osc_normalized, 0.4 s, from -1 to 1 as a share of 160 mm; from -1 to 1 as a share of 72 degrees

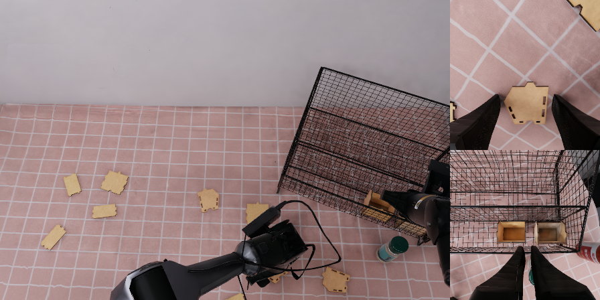R 297 -365 186, 41 -17 -90, -38 -93 0, 9. L 212 -101 12, 0 0 -100, 61 -79 0, 62. Camera 18 8 939, 47 0 -88, 0 -100 1

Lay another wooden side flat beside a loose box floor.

[0.000, 0.000, 0.000, 0.000, 0.000, 0.000, 0.84, 0.005, -0.001, 0.039, -0.003, 0.001, 0.000, 0.17]
